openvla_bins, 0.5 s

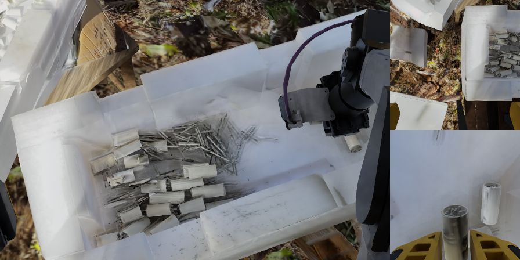R 225 -23 928, -10 25 96, -18 -96 23, 20. L -246 88 520, -14 -3 99, 94 -31 12, 93. Camera 887, 0 -42 -91

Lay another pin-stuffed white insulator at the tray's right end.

130 131 139 129 128 129 25 128 128 128 128 128 128 255
